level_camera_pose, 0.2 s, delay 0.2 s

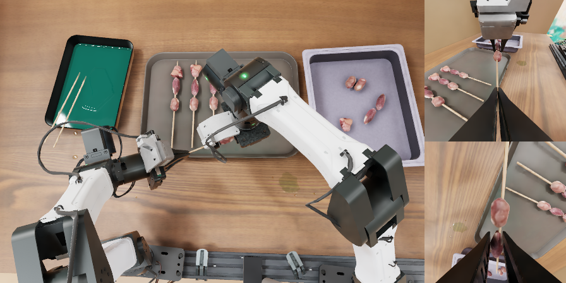R 39 765 262, -1 100 0, -40 0 91, 21. L -96 777 214, 88 33 34, 36 -1 -93, 3. Camera 880, -4 95 30, 100 4 0
R510691316499600500460500591021 L476694304588533534536499407003

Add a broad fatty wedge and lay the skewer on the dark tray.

R509691315498600500459500591042 L476694304588533534536500407000
